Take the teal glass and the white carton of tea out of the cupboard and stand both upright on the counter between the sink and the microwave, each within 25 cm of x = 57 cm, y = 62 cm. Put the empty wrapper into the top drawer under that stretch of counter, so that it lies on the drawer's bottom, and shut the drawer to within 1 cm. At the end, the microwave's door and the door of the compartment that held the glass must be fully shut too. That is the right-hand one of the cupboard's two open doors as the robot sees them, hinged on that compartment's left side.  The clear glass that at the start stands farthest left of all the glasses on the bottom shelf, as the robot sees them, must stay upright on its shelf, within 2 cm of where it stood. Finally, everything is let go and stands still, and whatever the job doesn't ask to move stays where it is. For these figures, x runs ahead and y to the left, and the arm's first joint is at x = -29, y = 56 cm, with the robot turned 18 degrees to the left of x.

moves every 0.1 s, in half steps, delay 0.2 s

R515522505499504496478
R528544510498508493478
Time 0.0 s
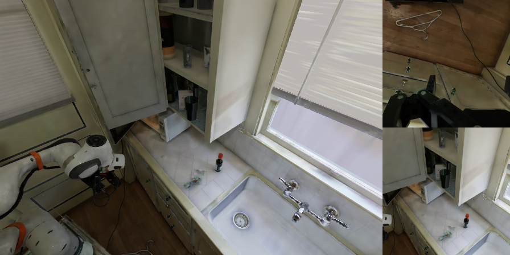C542 R391709370481598507417480552088e331625271

R555584519496514486481
R577616522493520483490
R593638526493524478500
R600648528491524478500
R602652531491524478500
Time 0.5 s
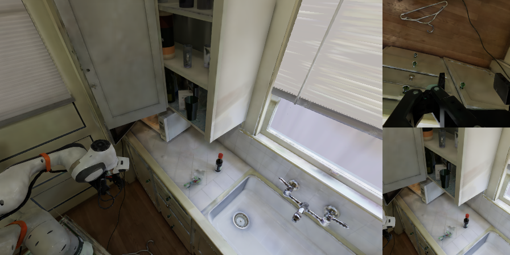C542 R398720373488599509419485557066e335622277

R603654533491522478500
R604654536495522479500
R603656538498520480500
R603656538502518482500
R606656541504516482500
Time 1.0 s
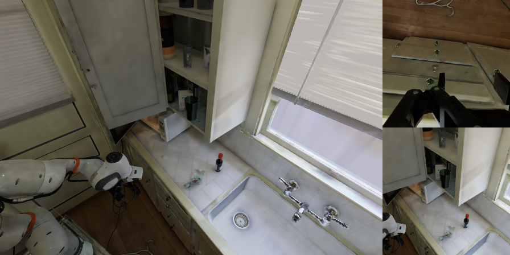C542 R416747379504600509427496568066e350615302

R610656544508514484500
R613660547510512484500
R608658548512510485500
R606658549513508486500
R589632543512506489500
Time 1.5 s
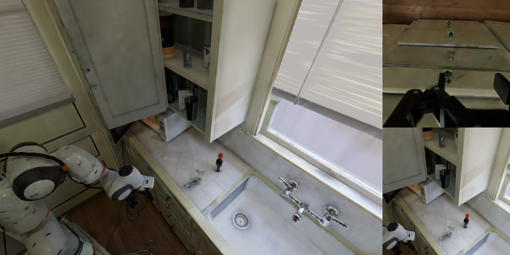C542 R433773385517598514434501575066e373621331

R574608536510504491500
R552566528506502494500
R533532522
R519508517
R513496513
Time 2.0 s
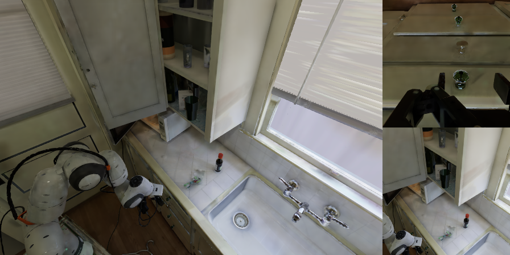C542 R445794389523596518437501577066e393638347

R509492510
R508494507
R507496504
R504496501
hold
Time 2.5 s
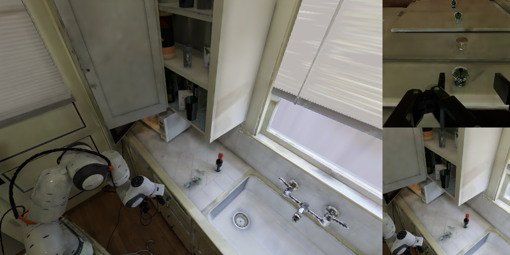C542 R447795391524595519437500577066e395640348

hold
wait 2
R512522508
R526544517
R541570527
R550592534
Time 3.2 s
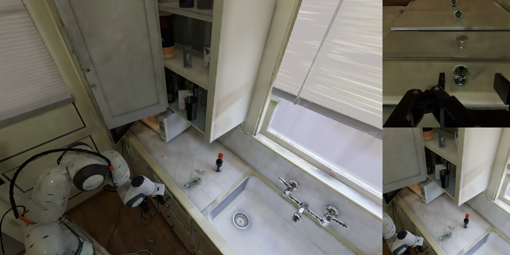C542 R448795391524595520436500577066e396641348

R544594532
R535588527
R523564519
R514540513
R509522510
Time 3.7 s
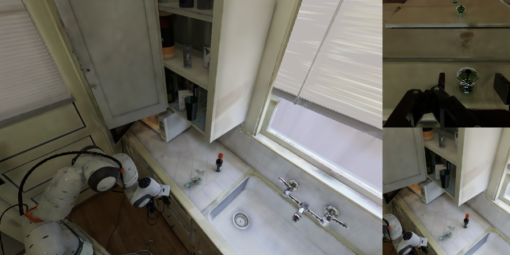C542 R454807396524595519437500577066e402651353

R506510506
R505506504
R502506501
R502508501500500500460
R500508500500500500460
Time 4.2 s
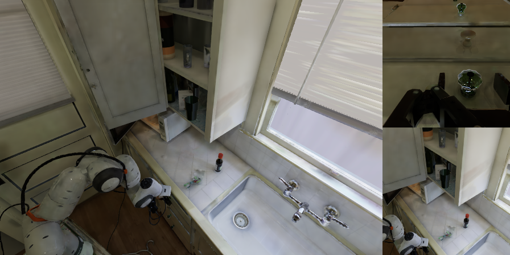C542 R456809397524595519437500577066e404655354

R500506500500500500460
R500504500500500500460
R500500500500500500460
R500498500500500500465
R500498500500500500472
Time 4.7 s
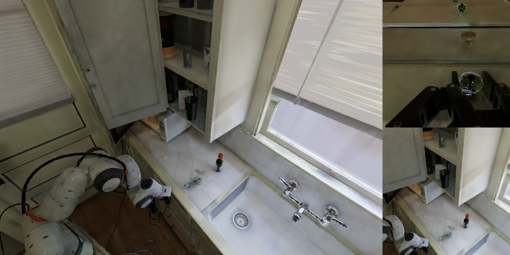C542 R456811397524595519437500578032e404656355

R500498500500500500472
R479498482499500504472
R455498463496500507490
R423498435492500512490
R390498409488500517490
R361498387484500522490
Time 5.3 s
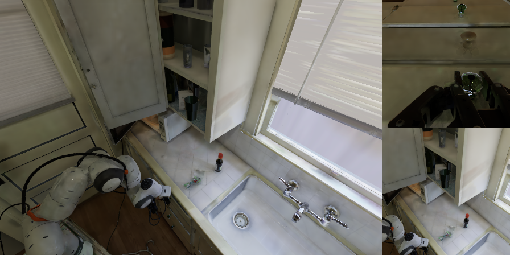C542 R455811396524595519437500578028e404655355

R345498373481498525490
R337498365479498524490
R337498365479498524490
R339496366479500524490
R340496369479500524490
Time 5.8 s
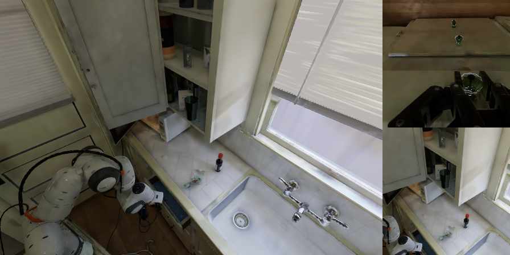C542 R439811383517598514437500577028e402650352

R358496383481500523490
R375496397485500520490
R410496424488500515490
R437496449492500512490
R459496467493500508490
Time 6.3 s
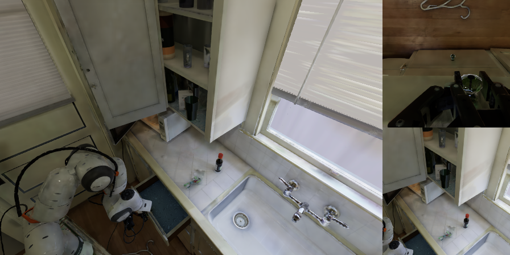C542 R418811366507600505436500577028e399645350

R471496475496500507490
R474496478496500505490
R474496478496502505490
R476496479496502505533
R479496482496502505533
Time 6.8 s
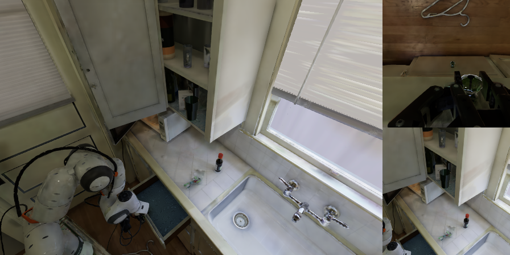C542 R415811363505600504436500577028e399644350

R485496488497502503533
R503492503500502500525
R516490514503502497517
R518492517503502497508
R514496513
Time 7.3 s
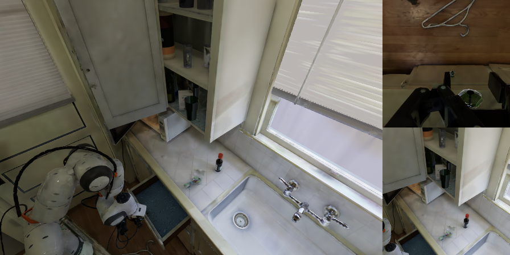C542 R410811359501600501436500577058e398644349

R509500510
R506504506
R503504503
R500506500
R500506500
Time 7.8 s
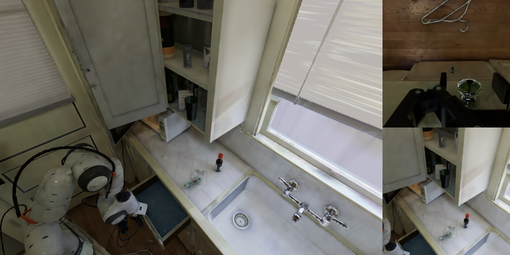C542 R412810361503600502437500577062e398643349

R498506499
R498506499
R498506499
R498506499
R500504500
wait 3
R497472497500500500526
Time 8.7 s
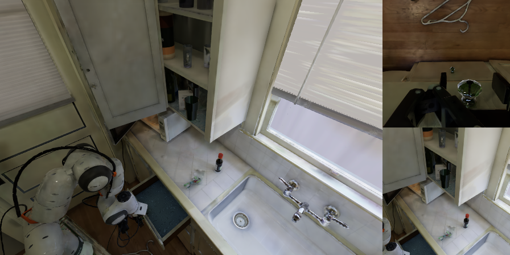C542 R412810361502600502437500577062e398643349

R494446494500500500526
R487400489500500500523
R482360483500500500514
R497328490501500498506
R512312496503502497500
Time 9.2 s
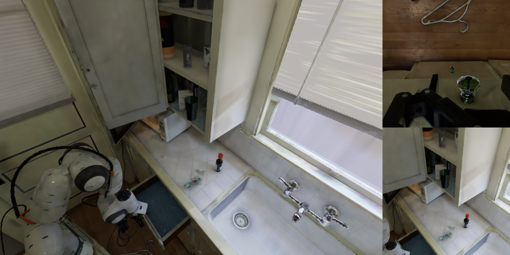C542 R412806361502600502437500577085e394639346

R550318515506504494500
R581334528507506492500
R603352540508506490500
R616368551508506490500
R627382556507506492500
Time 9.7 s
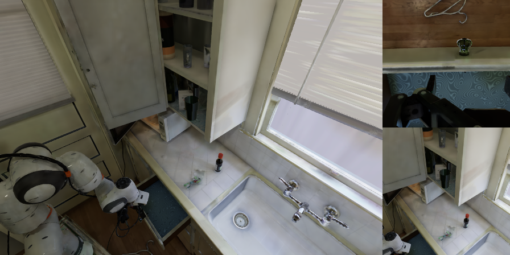C542 R421779365505600504439500579088e373619327

R632392558506506494500
R637402562506506494500
R641410563504506495500
R648424568504506495500
R655438571503506497500
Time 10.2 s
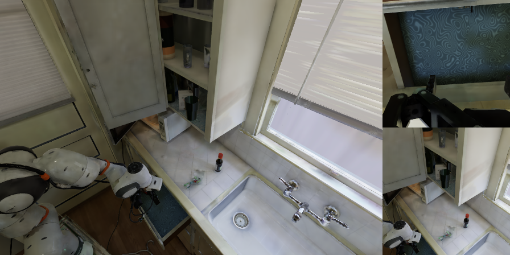C542 R445757376511599509443499582088e368617321

R663460573502508501500
R670478578501510503500
R671494580501510504500
R668504583501510504500
R640510574501508504500
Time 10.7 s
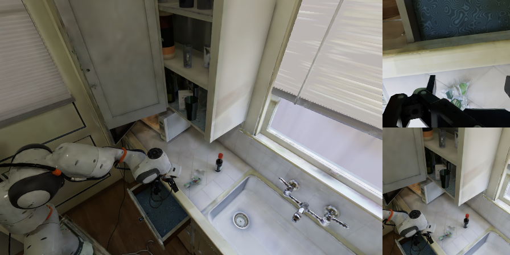C542 R473744387515598510448499585088e377621326

R613510564502508505500
R570510548502504505500
R537506534
R515502524
R502500520
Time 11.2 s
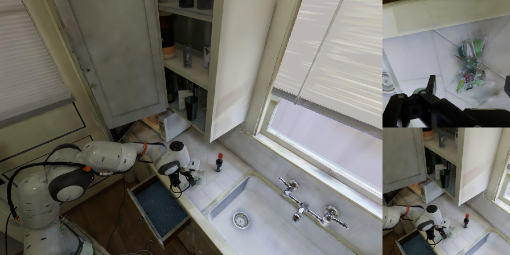C542 R495744396515598509451500587088e392630335

R499498516
R497498516
R497498514
R496500511
R497502508
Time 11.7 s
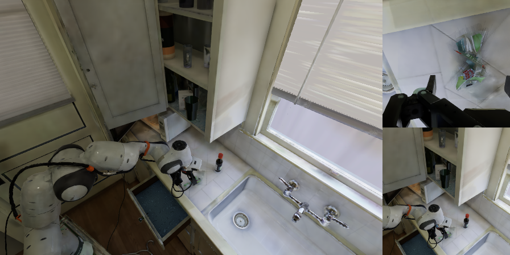C542 R496744397514599510452498588088e393632336

hold
hold
R501500496
hold
hold
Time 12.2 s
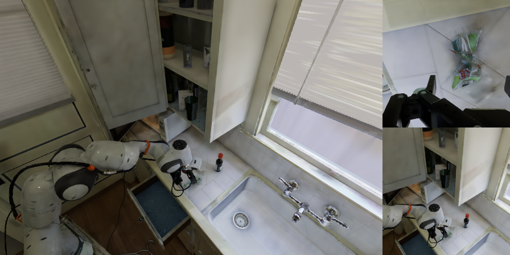C542 R496745399513599510452497588088e394632337

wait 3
R505520510500498500500
R510542520501496498500
R516570527501494498500
R521588531501494498500
R524596527
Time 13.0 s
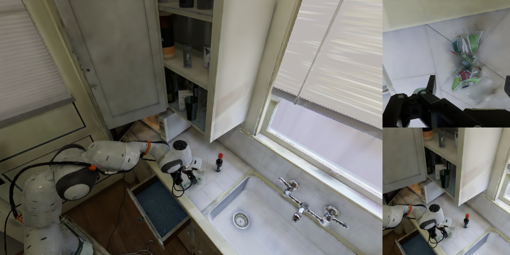C542 R496747399513599510451498587088e395634338

R526594524
R524582521
R523572520
R518546517
R514524515
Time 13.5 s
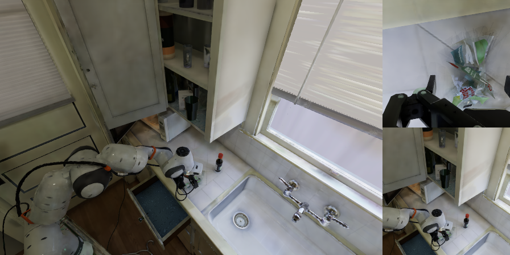C542 R498763402512599509449499586088e401641343

R510506514
R508498513
R507498511503500497460
R503500510503500497460
R502502507503500497460
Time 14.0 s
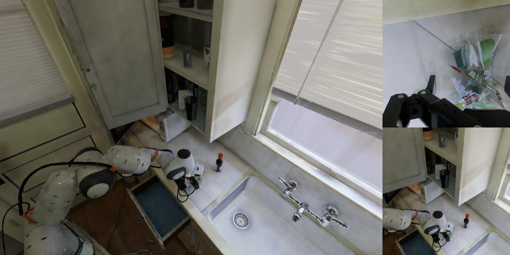C542 R500767403513599509449499586086e403645345

R501504504503500499460
R500504500502500501460
R499504497502500501460
R499504497502500501460
R499504497500500500460
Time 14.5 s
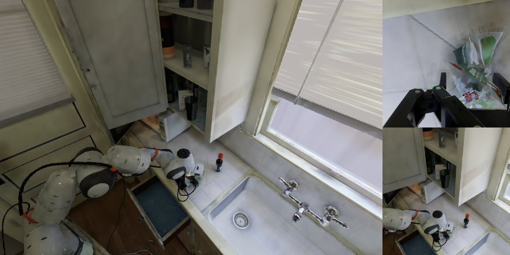C542 R500767404514599510448499586063e403645345

R499504497
R497504497
R497504497
R497504497
R497504497
R497504497
R497504497
R491476490
R482448485
R451422464
R419398447496496499490
R377406422494492498490
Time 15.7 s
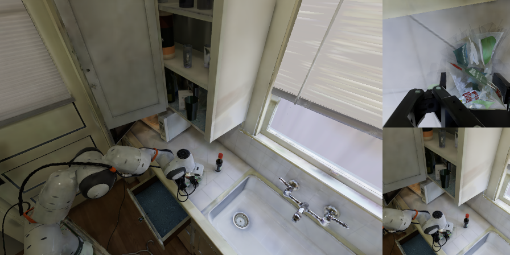C542 R500766404514598511448498586063e402643343

R345424404491488495490
R321448394490486492490
R310462388490486492490
R308470387493486491490
R312472389493488491490
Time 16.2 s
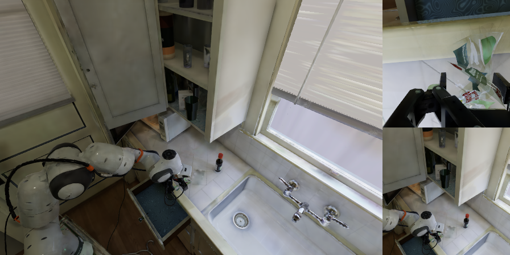C542 R480758392514599508443502582062e389629335

R342506407496492492490
R371540426499496496490
R422576456504500499490
R463602479506502500490
R495616496508502503490
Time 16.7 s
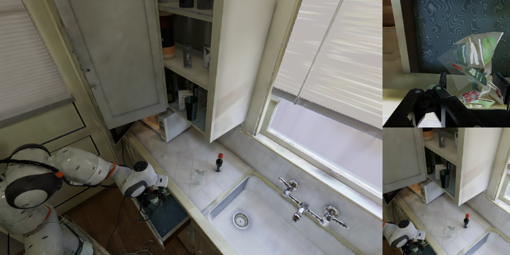C542 R450763375516599505436507576062e375620325

R513628505508502503490
R520636509507502504490
R525640513507502504490
R528636516505502504490
R531632519506502502490
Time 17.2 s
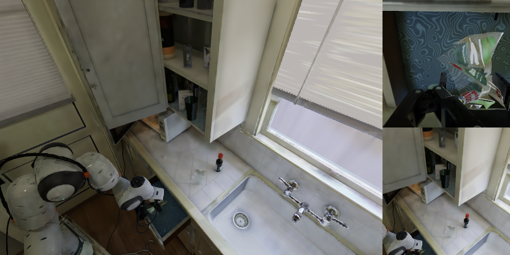C542 R444785372514599509436502577062e388628333

R531620521
R529610521506502502490
R530592519
R530578517
R531550515
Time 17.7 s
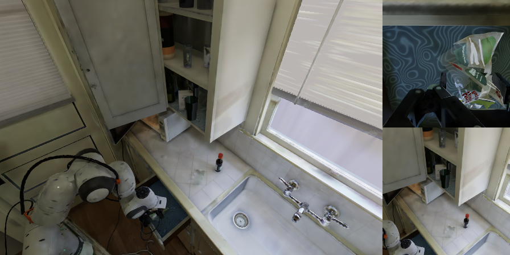C542 R444808372511599511436499577062e405645341

R528526516
R526506515
R525496513
R521494512
R516496508
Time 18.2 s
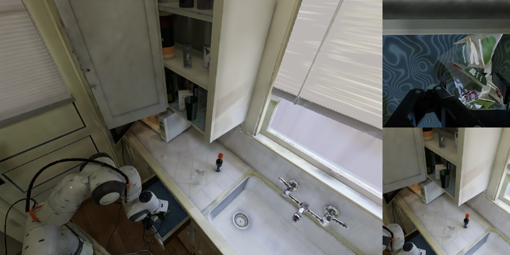C542 R445816373511599512436498577062e411653343

R509498503
hold
hold
R497502497
hold
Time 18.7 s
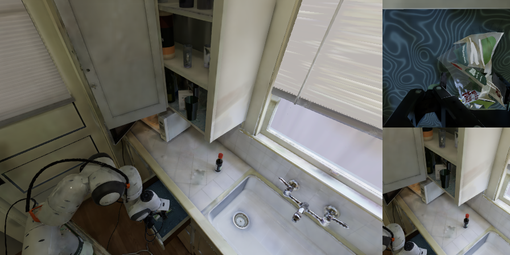C542 R448815374512598513437498577062e411653343

hold
hold
hold
hold
R500500500500500500526
R500500500500500500526
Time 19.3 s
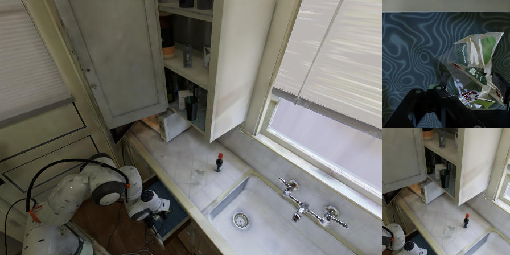C542 R448816374511599512436498577062e411653343

R500500500500500500526
R500500500500500500520
R500500500500500500511
hold
hold
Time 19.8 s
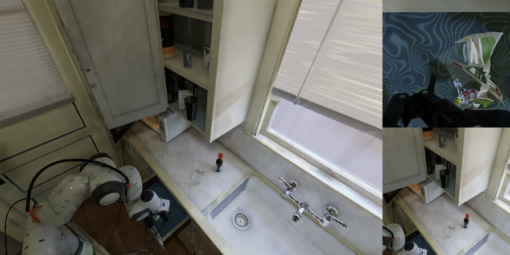C542 R448816374511599512436498577087e411653343

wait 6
R498470499
R496442499
R495396496
R489354490
R469332479
R449324470496500501500
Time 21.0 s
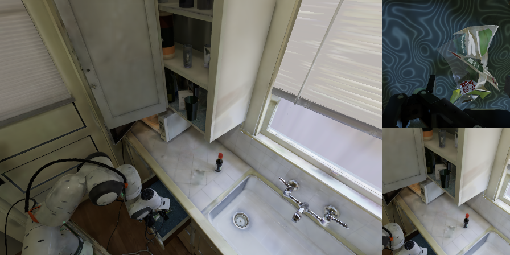C542 R449811375511598513436497577088e408649341

R403364450493500502500
R363406438492502506500
R334446430491502507500
R323470430489504507500
R330488435490504505500
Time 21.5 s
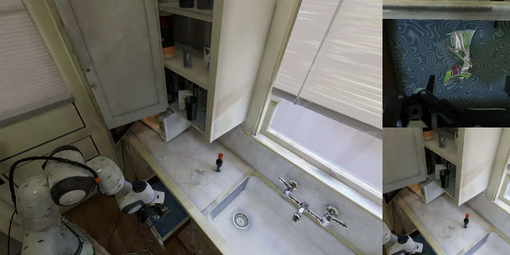C542 R439789370509599511435498576088e392630332

R342500441492506504500
R388538457496506501500
R433572468499506497500
R484588492501506496500
R516598510501506496500
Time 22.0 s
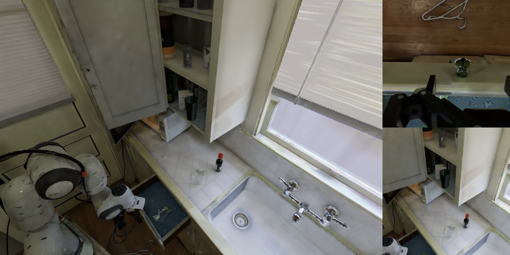C542 R411791360503600504434499575088e383626334

R539576528501506496500
R554550540502506494500
R557526543503504492500
R553510542503504491500
R553502542504504489500
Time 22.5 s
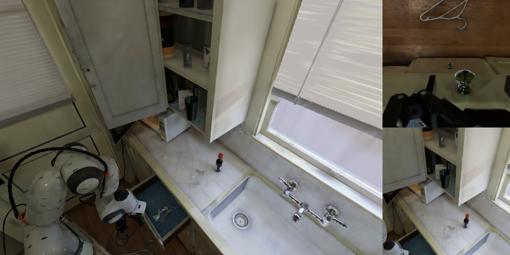C542 R413803362504600505435499576088e394636343

R558500546506504487500
R585498567512504483500
R609498588517504476500
R629498604521504471500
R640496614524504468500
